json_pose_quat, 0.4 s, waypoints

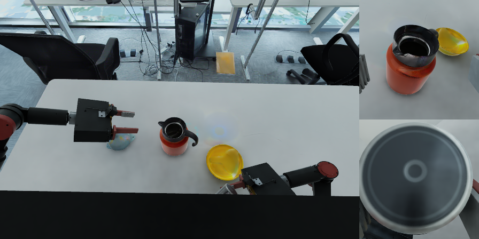R 178 -144 187, -22 96 -18, 79 7 -61, 47. L 389 158 247, 20 -87 -45, -91 -34 24, 70. Base. Head 0 60. Camera 109 3 734, 52 0 -86, 1 -100 1
{"right": {"position": [0.178, -0.144, 0.187], "rotation": [0.604, -0.649, -0.412, -0.210], "gripper": 0.047}, "left": {"position": [0.389, 0.158, 0.247], "rotation": [0.378, 0.733, -0.434, 0.362], "gripper": 0.070}, "base": [0.000, 0.000, 0.000], "head": [0.000, 1.050]}

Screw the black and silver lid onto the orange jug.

{"right": {"position": [0.214, -0.119, 0.203], "rotation": [0.715, -0.640, -0.183, -0.214], "gripper": 0.002}, "left": {"position": [0.376, 0.119, 0.277], "rotation": [0.437, 0.706, -0.406, 0.383]}, "head": [0.000, 1.049]}
